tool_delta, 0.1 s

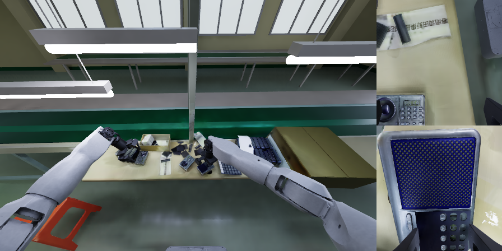R 141 789 437, 2 100 -7, -51 7 86, 44. L -324 650 415, 53 85 -6, -12 0 -99, 89. Base. Camera 834, 0 69 72, 100 0 0

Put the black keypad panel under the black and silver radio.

R499500503500499500497 L500500500500500500499 B500500500
